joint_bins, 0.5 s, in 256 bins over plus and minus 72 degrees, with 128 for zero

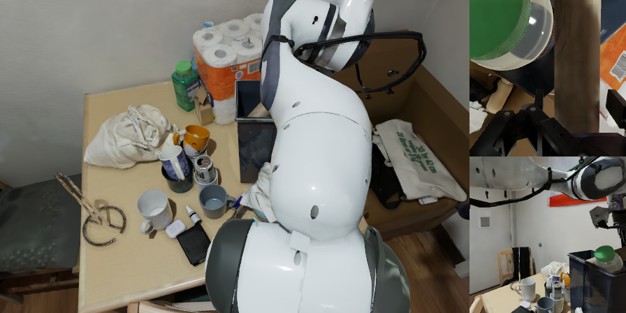R joints -19 30 -11 -65 16 116 24, 734 -321 396, 40 -2 -92, 76 56 32, 68. Camera 149 0 919, 56 -13 -82, -23 -97 0

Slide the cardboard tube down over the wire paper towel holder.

128 128 128 128 128 128 128 198
